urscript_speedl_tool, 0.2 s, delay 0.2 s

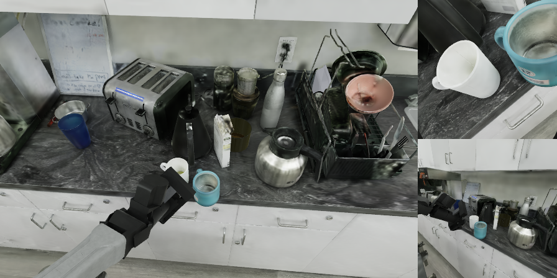R -142 686 369, 20 63 75, 70 45 -55, 47. Camera 944, 0 74 67, 100 0 0

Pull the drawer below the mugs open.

speedl(in_tool([-0.066, 0.081, 0.040, 0.01, 0.06, 0.44]), a=5)
rq_move(122)
